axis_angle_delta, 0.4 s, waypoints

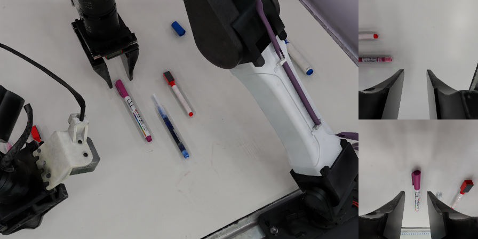R 373 -110 45, -1 -1 -100, 2 -100 1, 34. L 181 104 74, 0 -33 -94, -100 1 0, 35. Camera -116 13 703, 46 -23 -86, -45 -89 0

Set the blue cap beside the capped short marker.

right position: 2.9 -6.3 4.2; rotation: 0.11 -0.93 0.34 10.1; gripper: 3.5
left position: 0.1 0.0 0.0; rotation: -0.41 -0.52 0.75 0.4; gripper: 3.6
